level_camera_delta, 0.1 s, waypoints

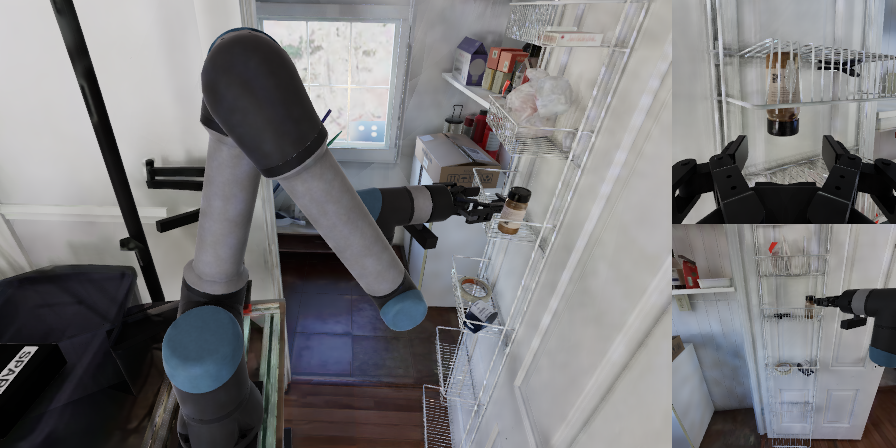R 321 339 654, 94 8 32, -32 0 95, 66. Camera 672, 1 53 85, 100 -2 0

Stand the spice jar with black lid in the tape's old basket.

R470492490500501498501
